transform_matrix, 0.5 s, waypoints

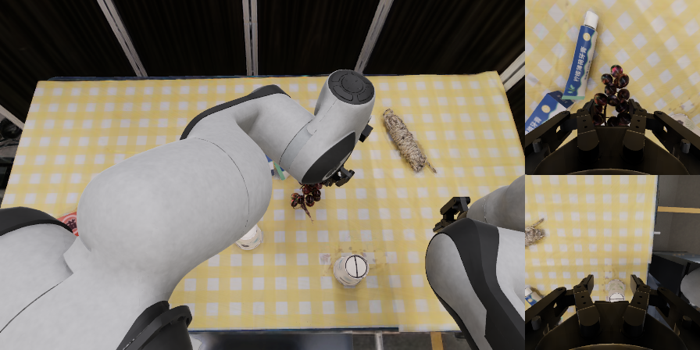R 356 -330 226, 0 0 -100, -100 -9 0, 58. L 529 -114 118, -1 0 -100, -59 -81 1, 49. Camera 216 -13 864, 37 4 -93, 8 -100 -1
right matrix: 0.088 -0.996 -0.001 0.356 -0.996 -0.088 -0.005 -0.330 0.005 0.001 -1.000 0.226; gripper: 0.058
left matrix: 0.811 -0.585 -0.008 0.529 -0.585 -0.811 -0.001 -0.114 -0.006 0.005 -1.000 0.118; gripper: 0.049

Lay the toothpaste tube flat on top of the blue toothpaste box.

right matrix: 0.361 -0.932 -0.001 0.502 -0.932 -0.361 0.003 -0.211 -0.003 0.000 -1.000 0.154
left matrix: 0.957 -0.291 -0.002 0.467 -0.291 -0.957 -0.005 0.071 -0.001 0.005 -1.000 0.121; gripper: 0.009
